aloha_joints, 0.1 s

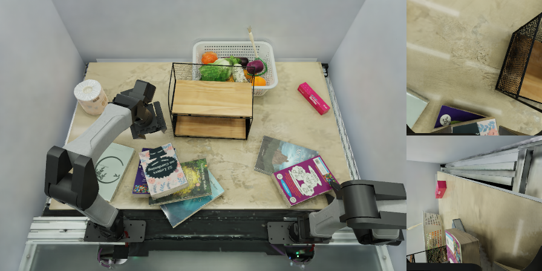R joints -95 90 25 -31 -64 -10, 140 -435 39, 90 -3 -43, -43 -4 -90, 60. L joints -18 92 72 -49 -5 -35, 315 190 119, 37 -4 -93, 27 -95 15, 68. Camera -154 8 959, 49 0 -87, 1 -100 0
[-0.322, 1.599, 1.263, -0.857, -0.089, -0.609, 0.92, -1.655, 1.572, 0.436, -0.545, -1.121, -0.172, 0.81]

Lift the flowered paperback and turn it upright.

[-0.263, 1.465, 1.150, -0.794, 0.124, -0.584, 0.95, -1.572, 1.526, 0.381, -0.391, -1.132, 0.035, 0.81]
